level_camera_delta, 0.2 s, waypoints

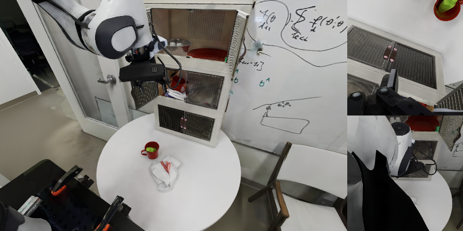R -82 304 541, 13 96 26, -99 12 6, 85. Camera 821, 0 62 78, 100 0 0

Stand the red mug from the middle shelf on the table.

R526540564512469475472
